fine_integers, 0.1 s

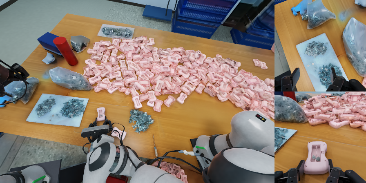R 258 139 21, 87 2 -49, 3 -100 1, 52. L 358 419 279, 17 20 -97, 76 -64 0, 67. Camera 64 4 710, 46 -15 -88, -16 -98 9
25825,13858,2114,-27108,-411,-15764,5156,35831,41856,27929,-27305,-12708,-3585,6680

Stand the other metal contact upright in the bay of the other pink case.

25901,13877,3239,-27087,-443,-15740,1174,35825,41835,27931,-27307,-12710,-3591,6635
